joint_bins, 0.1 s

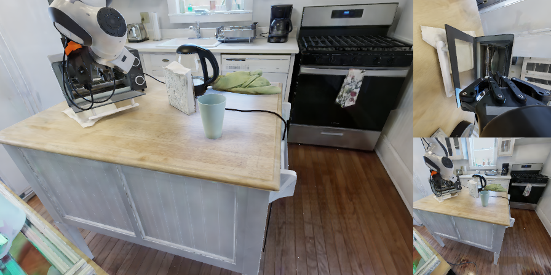R joints 15 2 -6 -142 93 130 -45, 506 231 179, 29 82 -50, 17 47 87, 18. Camera 25 -564 383, 70 47 -53, 53 -85 -5

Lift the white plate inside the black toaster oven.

132 134 129 133 135 130 125 52
